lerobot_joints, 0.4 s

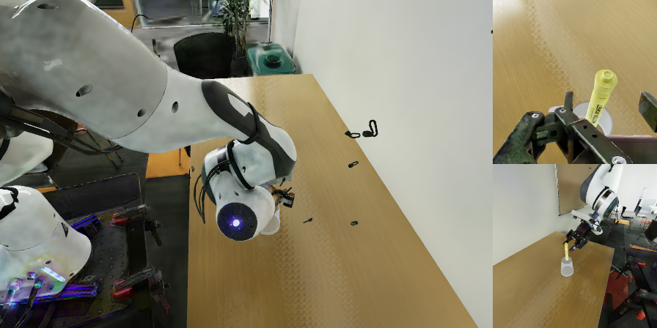R joints -58 32 45 -131 79 154 35, 576 -19 198, 52 59 -62, 76 -65 1, 68. Camera 324 -467 798, 25 67 -70, 94 -35 1
{"j1.pos": -57.9, "j2.pos": 31.6, "j3.pos": 45.2, "j4.pos": -131.0, "j5.pos": 78.7, "j6.pos": 154.5, "j7.pos": 34.8, "grip.pos": 78}

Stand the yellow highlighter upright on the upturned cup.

{"j1.pos": -67.9, "j2.pos": 13.3, "j3.pos": 46.2, "j4.pos": -139.1, "j5.pos": 72.9, "j6.pos": 139.3, "j7.pos": 42.5, "grip.pos": 100}
